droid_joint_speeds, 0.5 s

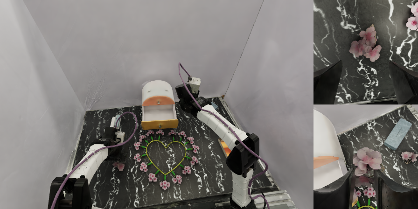R joints 26 113 113 -36 43 30, 512 -159 285, 84 -34 -42, -39 -92 -4, 33. L joints -7 86 57 -42 0 6, 287 273 81, 32 -4 -95, -22 -97 -4, 80. Camera -93 58 892, 69 -4 -72, -8 -100 -3

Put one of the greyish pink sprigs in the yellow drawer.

[0.22, 0.57, 0.66, -0.20, 0.02, 0.00, 1.00, 0.00, 0.00, 0.00, 0.00, 0.00, 0.00, 0.10]
